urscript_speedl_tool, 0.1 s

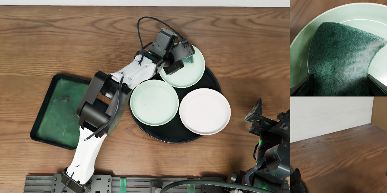R 373 676 195, 36 16 92, 93 5 -37, 96. L 122 848 449, 54 74 39, 41 18 -90, 53. Camera 899, -1 95 32, 100 1 0

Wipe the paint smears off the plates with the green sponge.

speedl(in_tool([0.000, 0.000, 0.000, 0.00, 0.00, 0.00]), a=5) # right
rq_move(0) # right
speedl(in_tool([-0.001, 0.039, -0.006, 0.28, 0.02, -0.42]), a=5) # left
rq_move(157) # left
